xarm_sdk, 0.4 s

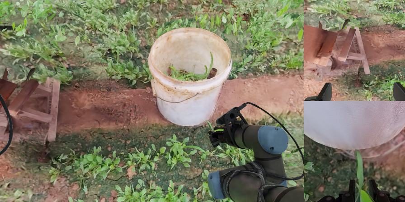R 499 -268 54, 44 34 -83, 63 -78 1, 24. L 374 382 422, 47 -2 -88, -2 -100 2, 88. Camera 76 -52 1014, 50 2 -87, 5 -100 0
right.set_servo_cartesian([499.0, -267.8, 54.0, 179.6, -33.8, 38.9])
right.set_gripper_position(231)
left.set_servo_cartesian([374.1, 382.1, 422.2, 178.9, -28.0, -0.7])
left.set_gripper_position(850)

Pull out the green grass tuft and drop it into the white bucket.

right.set_servo_cartesian([489.5, -275.6, 147.8, 179.7, -33.8, 34.9])
right.set_gripper_position(5)
